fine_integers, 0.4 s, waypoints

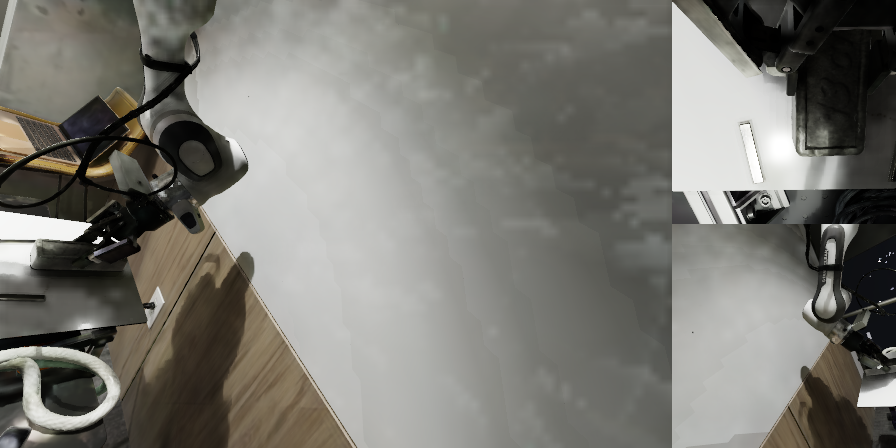R 332 32 90, -55 2 -83, -3 -100 -1, 50. Camera 170 -483 513, 83 50 -24, 55 -63 55
33157,3171,9005,-29948,422,8995,5017

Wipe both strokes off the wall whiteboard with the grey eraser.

33798,2931,8658,-29988,496,9060,915
